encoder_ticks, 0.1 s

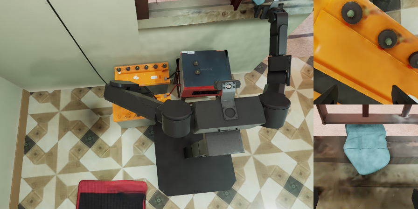R joints -47 35 11 -76 -37 -1 57, 647 -401 938, 89 0 -47, 0 -100 1, 99. L joints 53 -49 -117 90 -24 -37 -9, 254 313 496, 2 -3 -100, -59 81 -3, 56. Camera -165 293 1837, 29 -2 -96, -8 -100 0
1513,2451,2175,1185,1631,2040,2696,99,2655,1489,713,3073,1780,1627,1945,56

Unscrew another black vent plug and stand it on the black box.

1513,2451,2175,1185,1631,2040,2696,100,2632,1476,672,3022,1700,1686,2001,58
